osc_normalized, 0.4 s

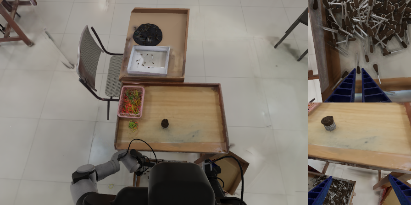R 238 -212 104, 80 14 -58, 18 -98 0, 103. L 230 98 -153, -4 -34 -94, -99 12 0, 13. Camera 73 36 1221, 42 1 -91, 2 -100 0

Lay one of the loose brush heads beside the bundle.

[0.000, 0.000, 0.000, 0.000, 0.000, 0.000, -1.00, 0.000, -0.031, -0.041, -0.002, 0.003, 0.006, 0.75]
